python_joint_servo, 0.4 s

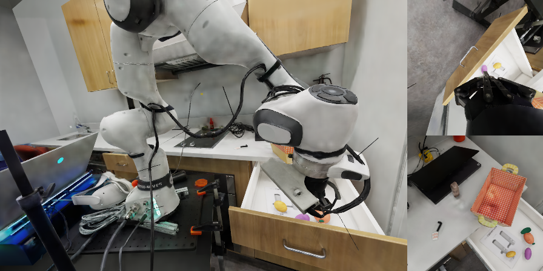R joints -45 15 24 -135 22 143 -61, 476 -119 217, 5 34 -94, -36 88 30, 0. Camera 268 -541 573, -11 96 -27, 99 8 -13
arm.servo_j([-0.794, 0.265, 0.427, -2.356, 0.388, 2.489, -1.057])
arm.gripper.move(0.000)

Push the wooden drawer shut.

arm.servo_j([-0.951, 0.361, 0.391, -2.241, 0.445, 2.297, -1.329])
